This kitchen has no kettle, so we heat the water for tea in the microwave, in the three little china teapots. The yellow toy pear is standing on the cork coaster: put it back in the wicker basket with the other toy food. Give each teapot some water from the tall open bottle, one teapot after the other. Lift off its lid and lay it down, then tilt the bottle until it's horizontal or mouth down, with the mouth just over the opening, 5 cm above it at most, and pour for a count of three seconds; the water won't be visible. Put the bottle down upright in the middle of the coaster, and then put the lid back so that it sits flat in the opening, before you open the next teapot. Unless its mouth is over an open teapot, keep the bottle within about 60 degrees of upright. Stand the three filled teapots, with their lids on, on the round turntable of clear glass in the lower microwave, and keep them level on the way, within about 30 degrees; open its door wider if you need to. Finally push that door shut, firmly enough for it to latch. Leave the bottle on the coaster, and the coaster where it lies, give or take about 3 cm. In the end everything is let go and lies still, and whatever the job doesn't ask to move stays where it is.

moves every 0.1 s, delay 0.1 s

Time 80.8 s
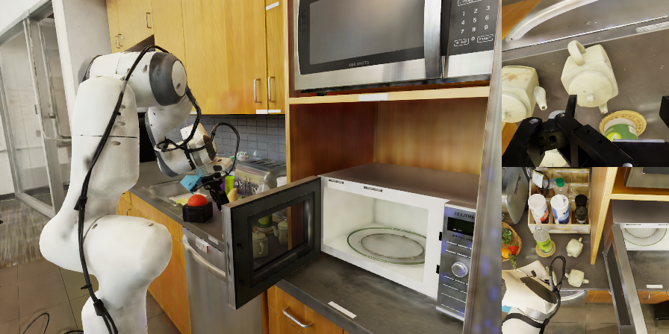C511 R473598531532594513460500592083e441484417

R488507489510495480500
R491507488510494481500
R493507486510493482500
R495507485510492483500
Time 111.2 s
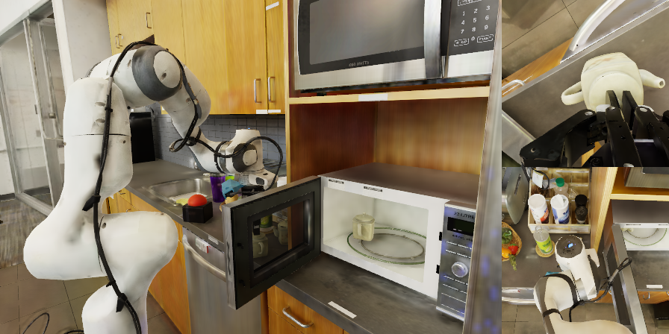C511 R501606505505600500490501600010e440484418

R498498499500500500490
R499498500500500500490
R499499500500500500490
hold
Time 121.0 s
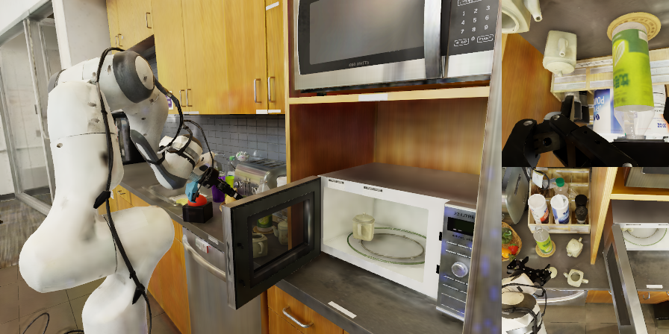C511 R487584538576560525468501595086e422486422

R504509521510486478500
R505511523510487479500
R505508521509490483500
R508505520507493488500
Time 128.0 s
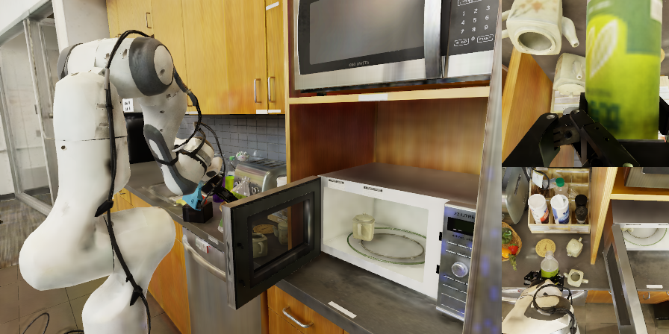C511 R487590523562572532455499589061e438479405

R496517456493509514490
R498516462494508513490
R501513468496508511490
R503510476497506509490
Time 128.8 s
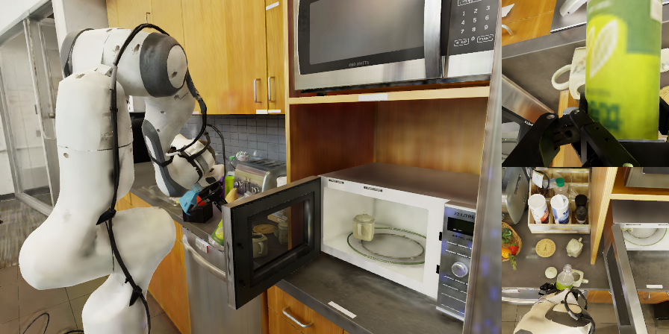C511 R484596505553583519466500594061e447478394

R506507489498504505490
R506507489498504505490
R506507488498504505490
R506505491498504505490
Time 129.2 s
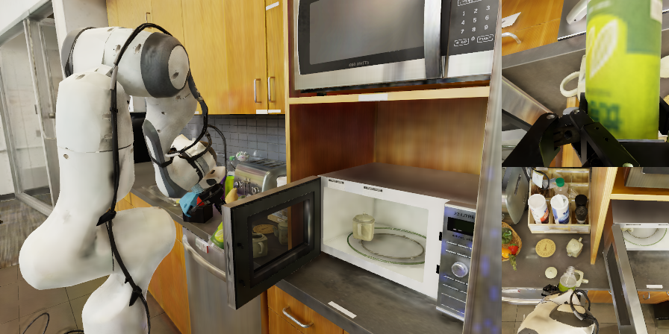C511 R485598502551584517468500595061e448479392

R505504493498503504490
R505503496498503504490
R505502498498502503490
R506502498498502503490
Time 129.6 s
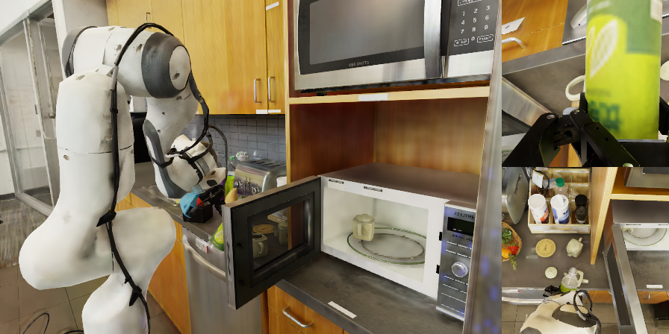C511 R484598500550585516470499595061e449479391

R506502499499502503490
R506501500
R504500502
R502499504
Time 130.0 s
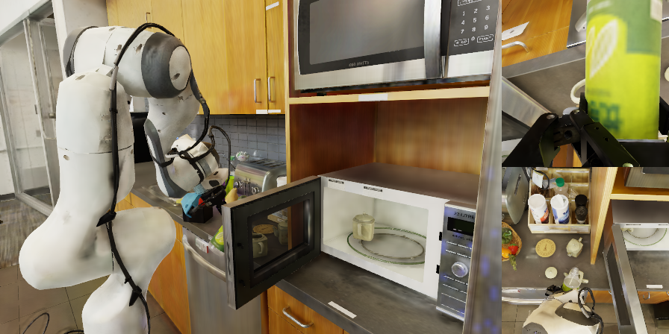C511 R486599499548587514472500596061e449479391

R500499505
R499500504
R498500503
R499501502
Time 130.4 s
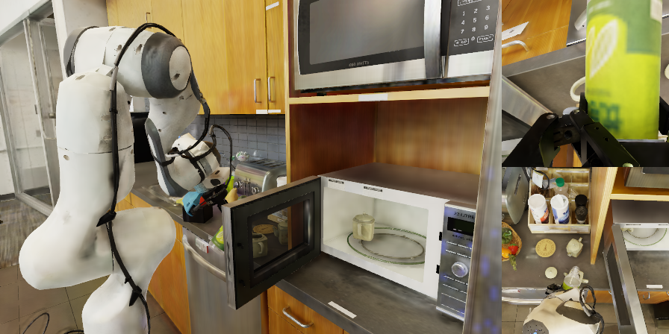C511 R486599499547587514472500596061e449479391

R499501502e494499504
Re494499504
hold
R502502500
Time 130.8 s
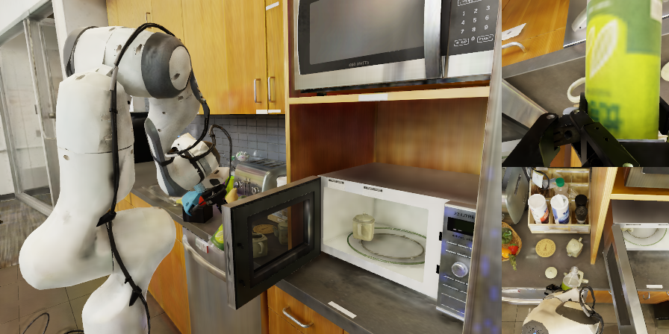C511 R485599500547587515471499596061e449479391

R503502499
R502501499
hold
hold
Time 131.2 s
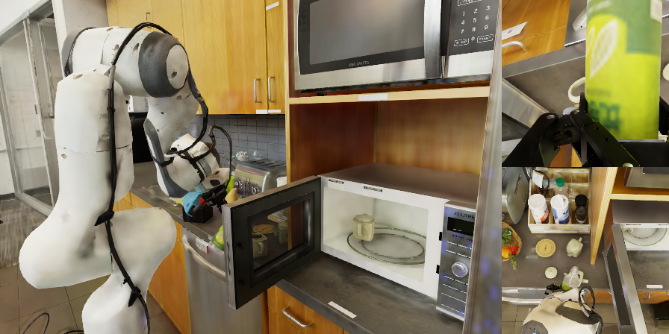C511 R486599500548587514472500596061e448479392

hold
hold
hold
R496503499498500505490
R491507498496500511490
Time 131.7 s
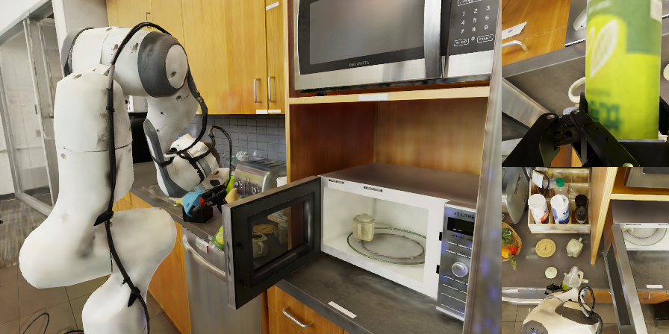C511 R486599500547587514472500596061e447478392

R487511497495500517490
R486514496494500521490
R485514496493499523490
R485513497493499523490
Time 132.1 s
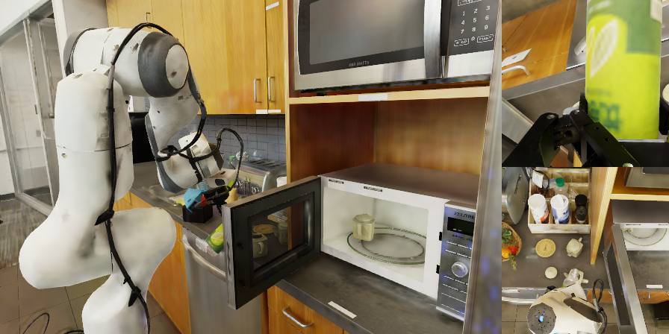C511 R482602498531595509472500596061e448479393

R485509498493499523490
R486506498492499523490
R487502496490499523490
R487498496490499523490
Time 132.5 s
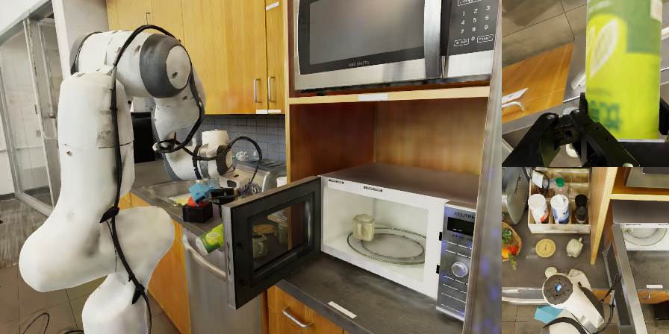C511 R478605497505600505472497596061e447479397

R489493497490499523490
R491491497489498522490
R495488498489498521490
R498488498488498520490e463519562
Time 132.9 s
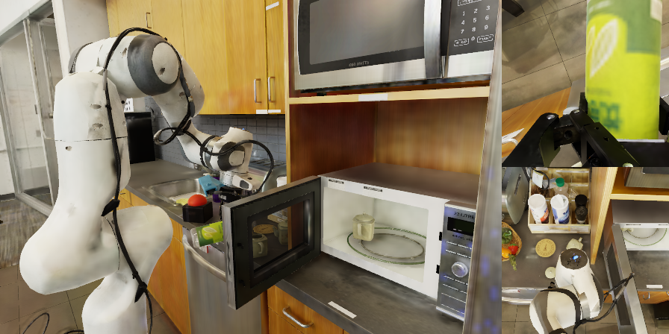C511 R473603497477597499473495596061e441480406

R501490497489498518490e476520556
R501492496489498516490
R501494496492499511490
R500495497494499506490
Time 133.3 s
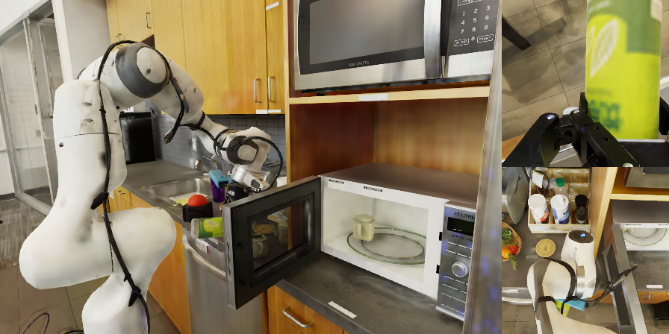C511 R473600497460591491472496596061e433484420

R498496497495500503490
R496495496496500502490
R496494496496501502490
R497494495496501502490
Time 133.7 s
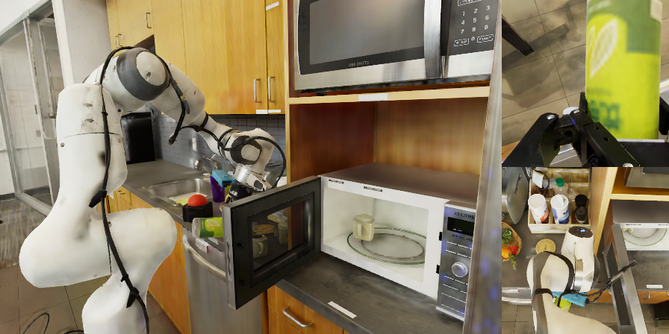C511 R474601497458590489471498596061e432486424

R498495496497501501490
R500497497
R500498498
R501499498
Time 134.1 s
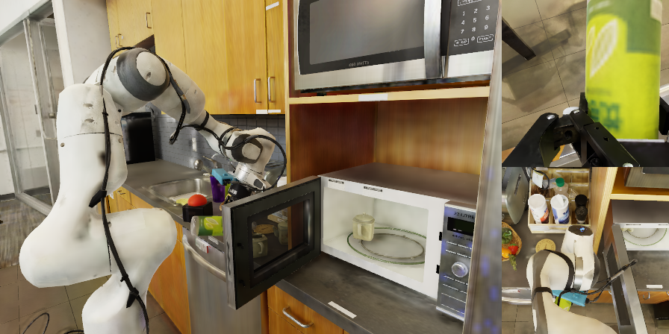C511 R473600497456589488471499596061e432486424

R501500498
R501500498
R501500498
R501500498
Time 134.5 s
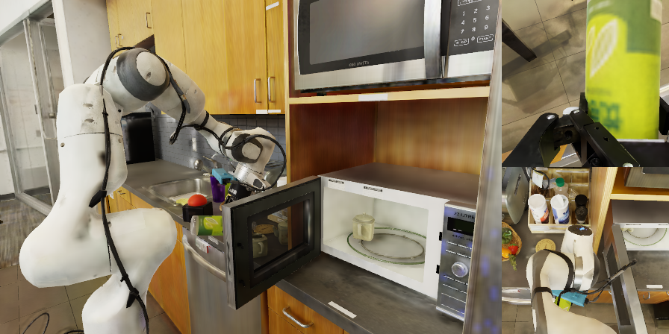C511 R473599496456589487472500596061e432486424

hold
hold
hold
hold
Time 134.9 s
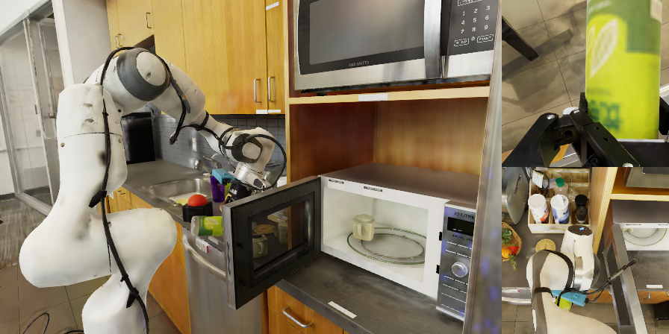C511 R473599496457589487472500596061e432486424

hold
hold
hold
hold
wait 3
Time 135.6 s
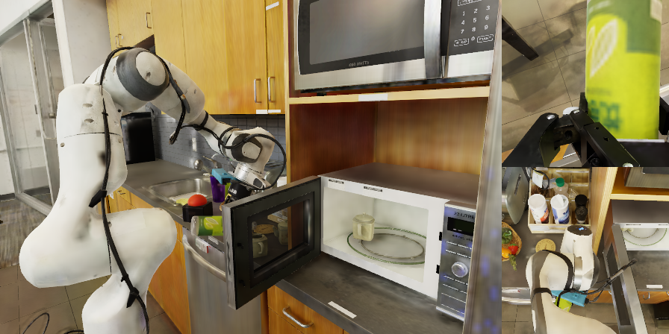C511 R473599496457589487471500596061e432486424

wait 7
R501503500502500495490
R501507500503500489490
R501510501506500483490
R497511501508500480490
R495510501510501479490
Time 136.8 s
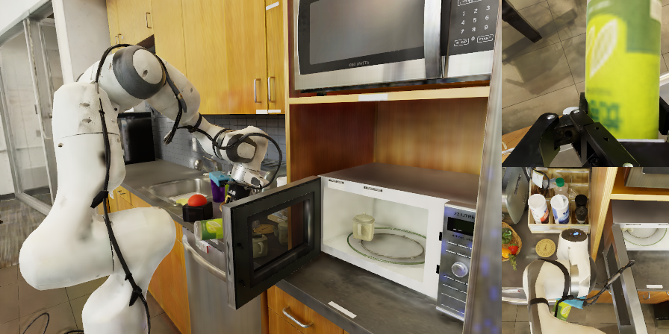C511 R476602496470595487471503596061e432484420

R494509501511501479490
R493508502512500481490
R492506503513500483490
R494502505514500484490
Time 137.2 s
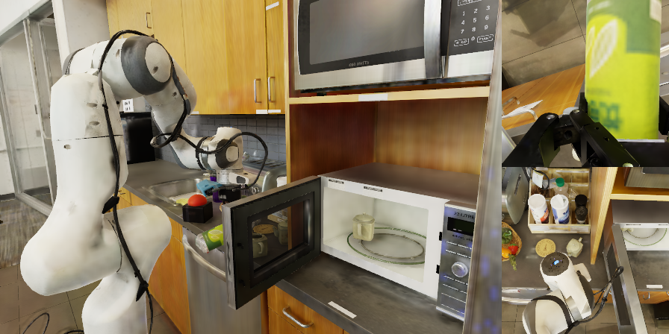C511 R480605496501600492471508596061e438480407

R498497507514499483490
R503490508513499481490
R508487507512500480490
R511483507511500479490
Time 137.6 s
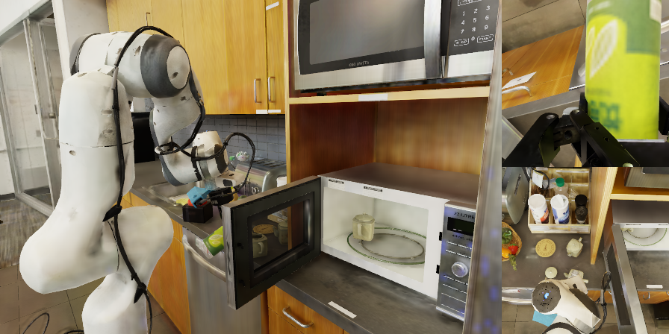C511 R481605498522597503471503596061e447479397

R513482507510500478490
R514473515509499477490
R513464524509498477490
R514455536508497477490
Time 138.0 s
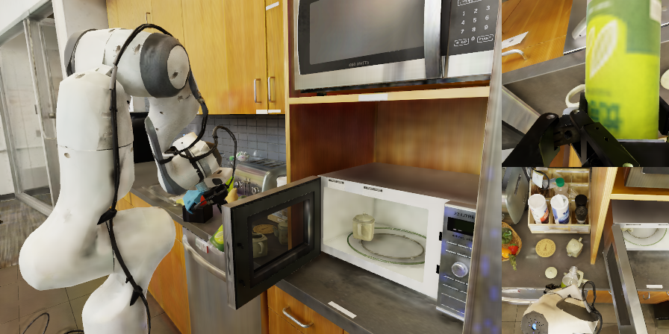C511 R485599501545588513471500596061e447479394

R516448546507496477490
R519453549506496479490
R521462548505496480490
R521473547504496481490
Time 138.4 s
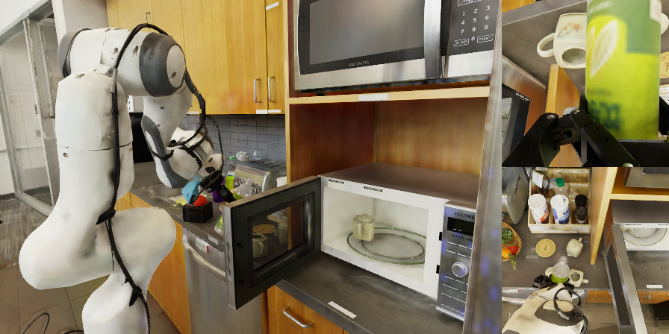C511 R488585513561576524467497594061e445478395

R517485535502498485490
R517491537502497486490
R518493541502496486490
R521493548503495485490
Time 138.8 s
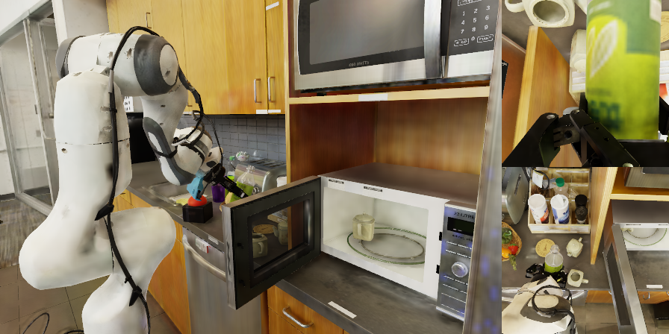C511 R493578523570565529464498593061e440479402

R518497540502496488490
R521502542502496488490
R524505544503495487490
R527506549504494486490e480522554
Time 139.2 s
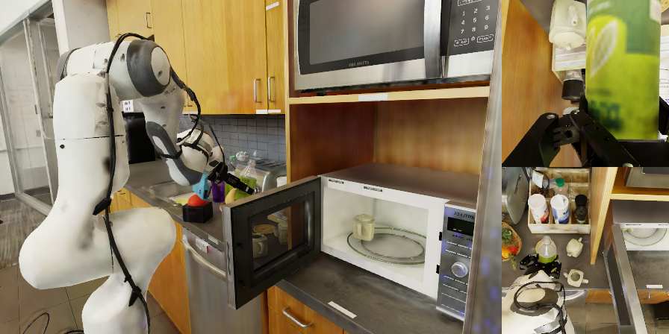C511 R497575533576555534460498592061e435481411

R523507540502495489490e485519546
R523512541502495490490
R523515544502495491490
R525517549503494490490
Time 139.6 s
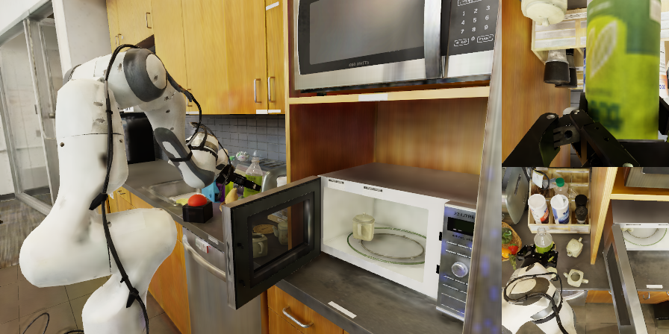C511 R504575543580545540457498590061e430485421

R521517541502495492490
R520525540501495492490
R519530539501495492490
R519532538501495493490
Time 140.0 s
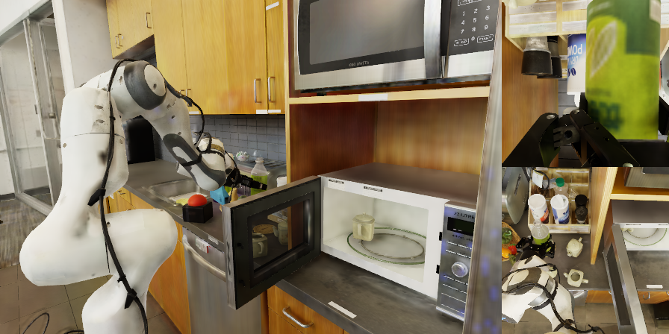C511 R510577553582536544453498588061e427491432

R515528530500496495490
R510530522499497497490
R506530516499497499490
R504530512
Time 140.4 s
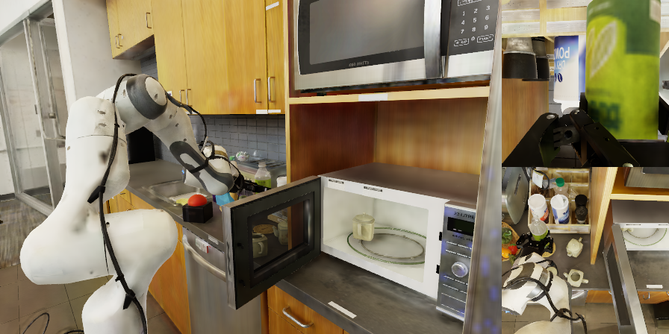C511 R513582559583531547451499587061e425498441

R504527509
R504526507
R503524506
R503523506
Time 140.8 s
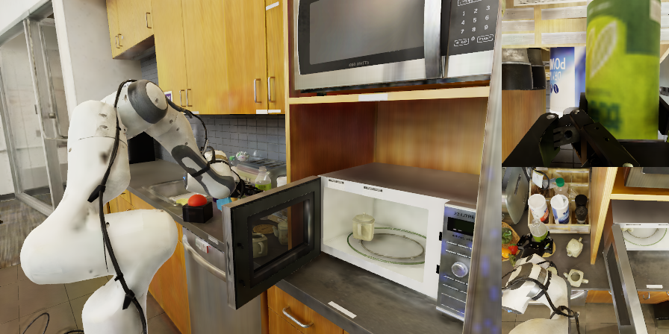C511 R514587560583530548450498587061e424501444

R502523505
R503523505497499501490
R503523505497499501490
R503520505
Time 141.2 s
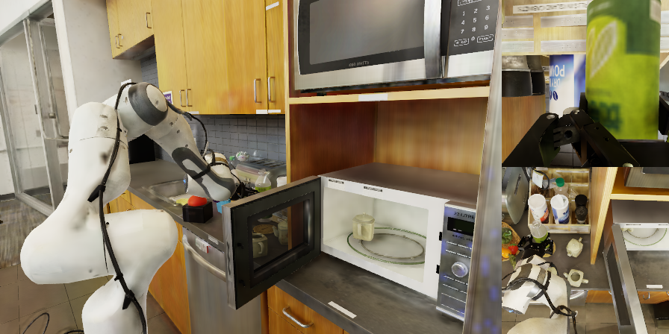C511 R514590561583530548450499587061e424503445

R503518504e509507507
R503516504e509506506
R503514503
R504511503
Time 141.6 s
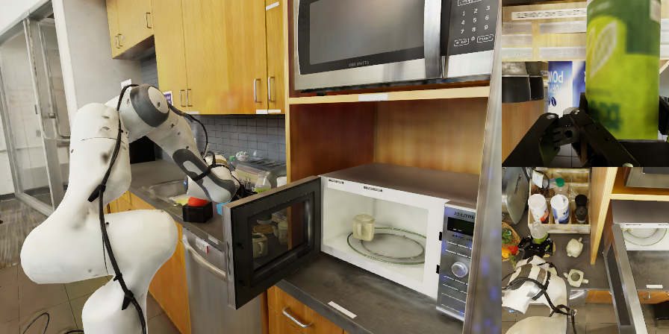C511 R513592561582530548450499587061e425504446

R503510502
R503509502
R502507502
R501505502
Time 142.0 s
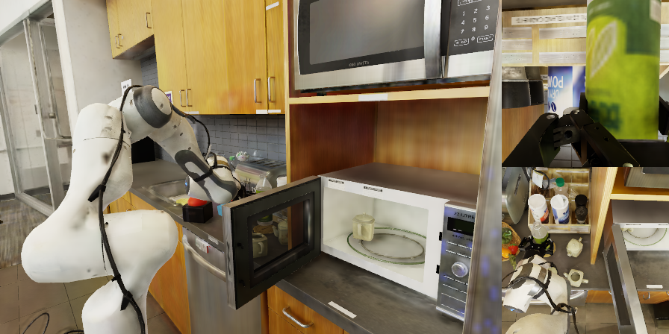C511 R514594561582531548450499587061e426504446

R500502502
hold
hold
hold
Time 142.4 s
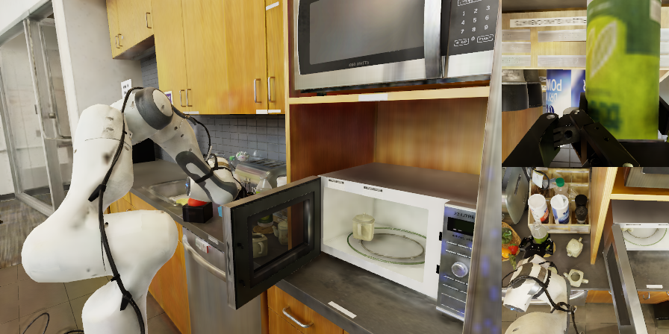C511 R514595562582531548450500586061e426505447

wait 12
R500503498
R500507498
R500511498
R500514498
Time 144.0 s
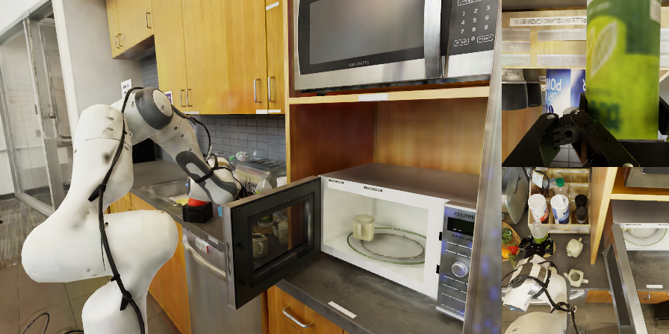C511 R514595562582532548449500586061e426505447

R500513499
R499511500
R499508501502500500525
R499506502502500500525
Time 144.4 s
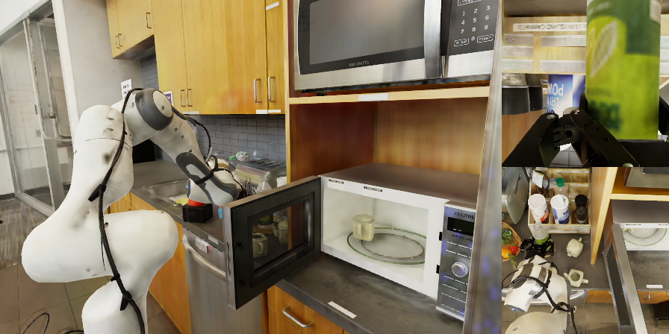C511 R515597561582532547449502586061e426506448

R499505502502500500525
R499505502502500500519
R499505502502500500510
R499504502
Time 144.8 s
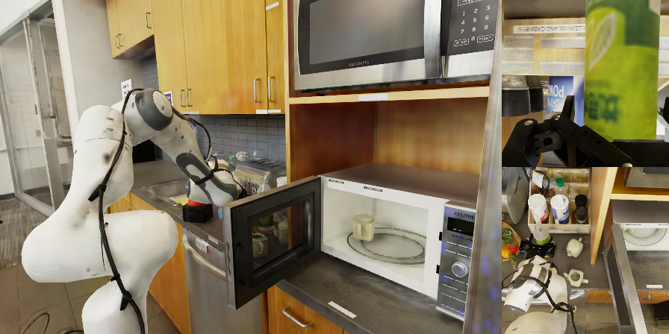C511 R515597561582532547450500587086e426506448

R499502502
R500500502
R500498502
R500498502
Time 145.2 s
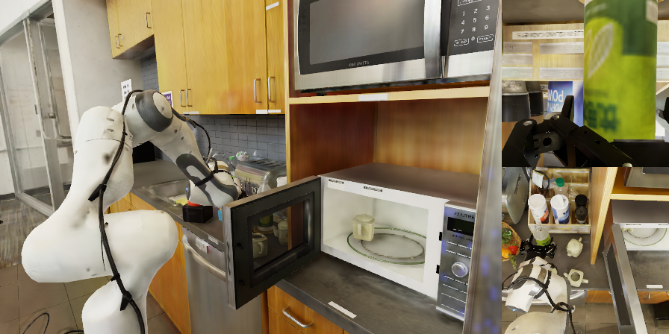C511 R514599561582532548450500586086e426507449

R501498501
hold
R488495493
R476491485
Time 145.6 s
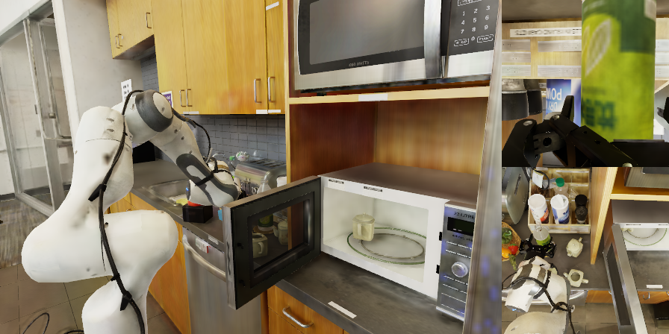C511 R514598562582531548449500586086e426506448

R474490484
R465487477499501502500
R461484471498501503500
R462484468497502504500
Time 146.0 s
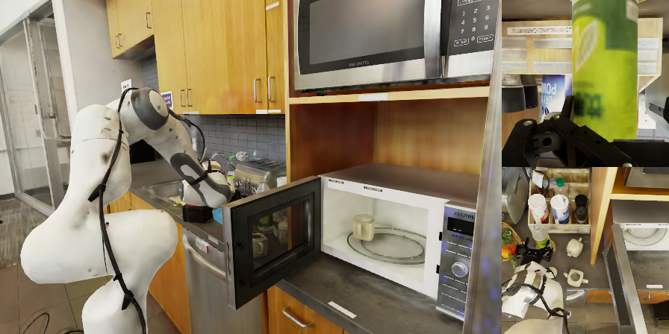C511 R507597562582530549448500586086e423504446

R464490475494505511460e505470469
R468497483490508516460e511477477
R476503492487511521460
R484507498486511523470
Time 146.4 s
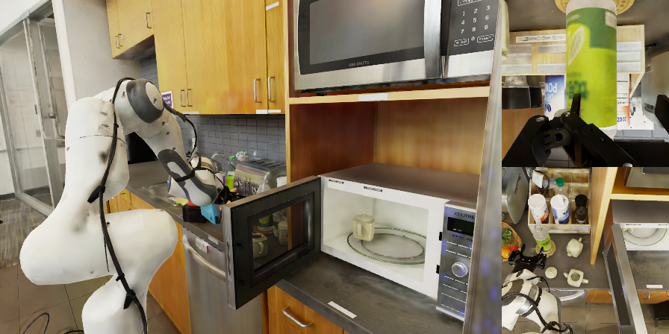C511 R497595558581538544453498588068e423499441

R490508500487511524479
R493508500488510524489
R493507495489511524500
R492506491490511524500
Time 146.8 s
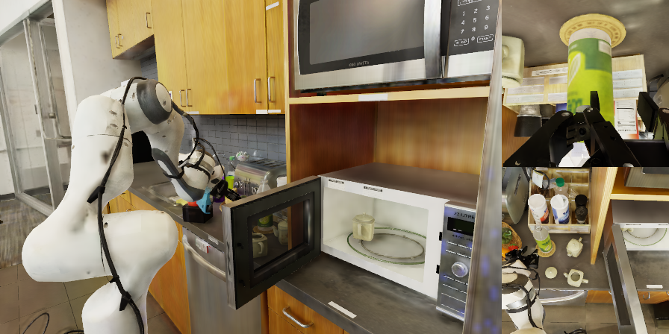C511 R494598559574560529465499594043e427499441

R490505486491512524500
R489503483492512525500
R489502478493512525500
R489500475494512525500
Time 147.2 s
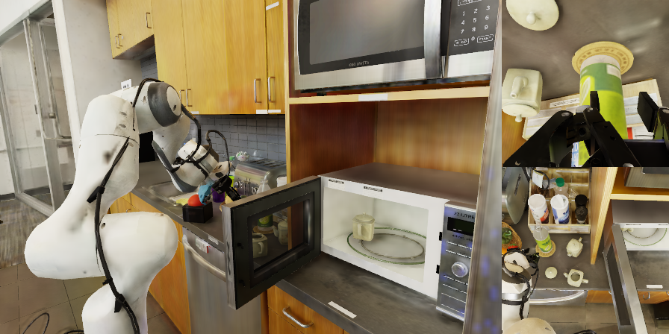C511 R493601556562578514479499598043e433499442

R489499471495513525500
R488499468496513525500
R487498466498513525500
R486497464499513525500
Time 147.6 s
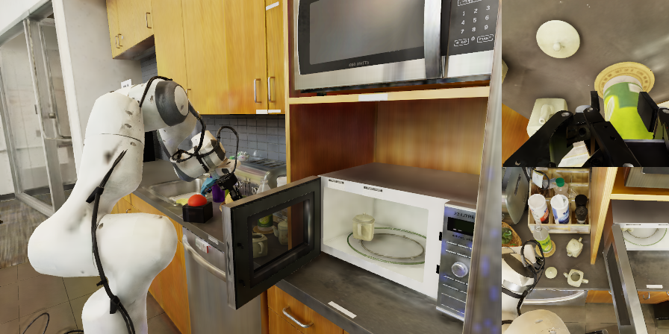C511 R491602549544590503495500600043e437497440

R486499461500513524500
R486500461501512523500
R486500464501509519500
R487504472501506515500
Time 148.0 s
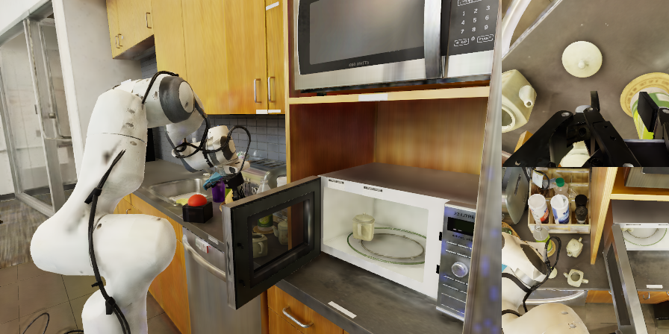C511 R491603541525597498510500600043e441495436

R487506479501503510500
R487508484500501508500
R488508488501500506500
R490507491501499506500
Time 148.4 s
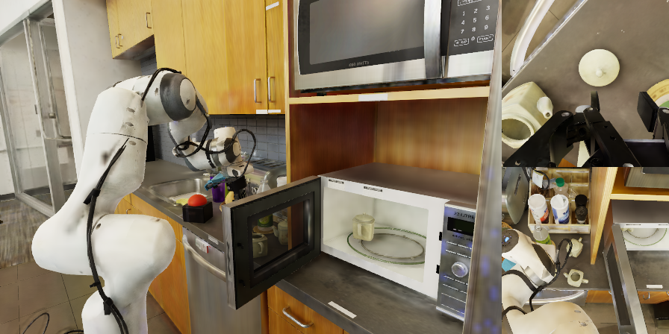C511 R490606536518598496515501599043e443494434

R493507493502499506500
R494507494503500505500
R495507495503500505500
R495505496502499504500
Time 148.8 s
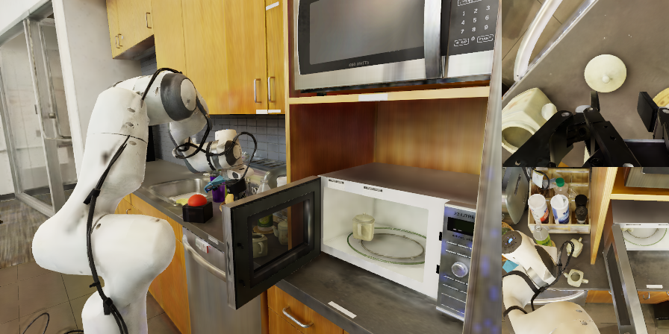C511 R490608535516599496516502599043e443494434

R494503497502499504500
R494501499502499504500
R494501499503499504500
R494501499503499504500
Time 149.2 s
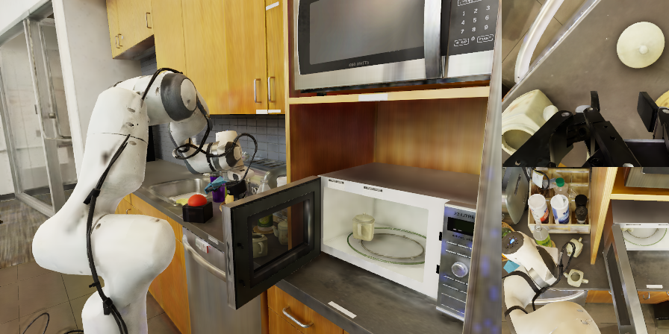C511 R490609534515599496516502599043e443494434

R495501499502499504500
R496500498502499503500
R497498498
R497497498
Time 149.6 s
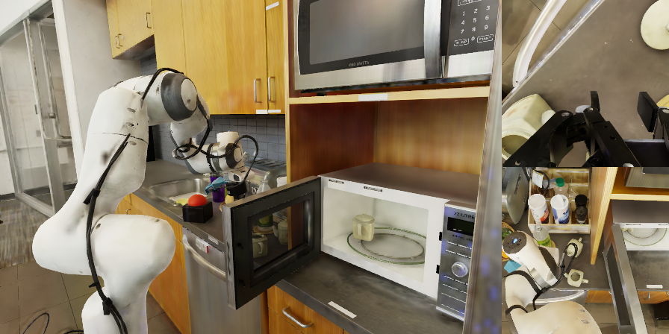C511 R489610534513599497516501599043e444494434

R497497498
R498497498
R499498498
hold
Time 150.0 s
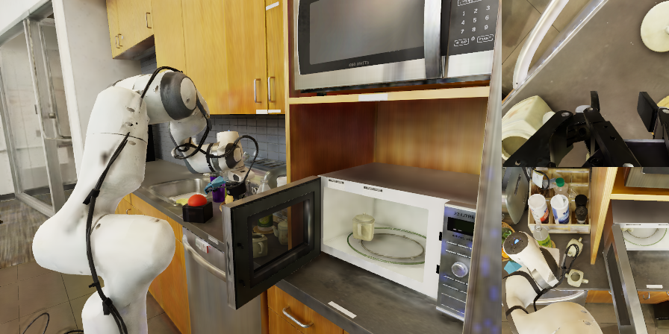C511 R488609534512599498515500599043e444493433

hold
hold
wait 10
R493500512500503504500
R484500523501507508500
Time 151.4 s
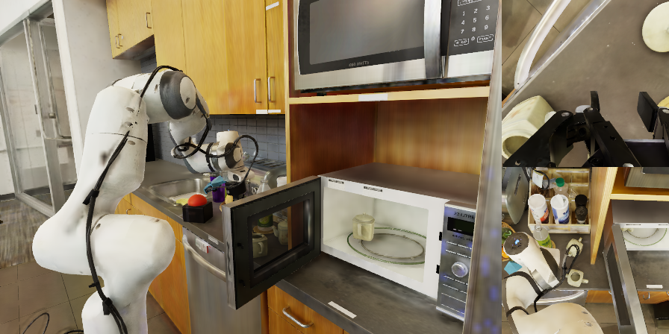C511 R488609534512599498515500599043e444493433

R478501531502509511500
R478502533501509512500
R481504530500509510500
R485504525499508509500
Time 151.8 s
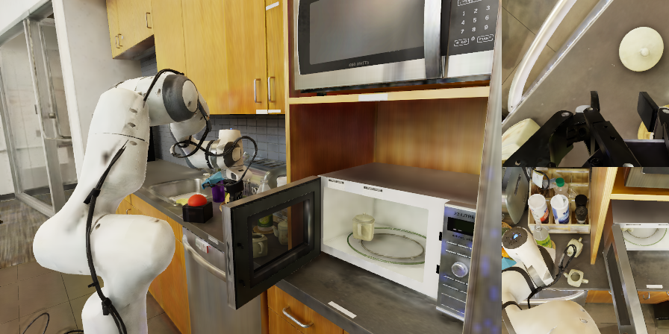C511 R482608540502600502522498598043e444495435

R488504522499507507500
R489503518499507506500
R491502516499506505500
R491502513498506505500
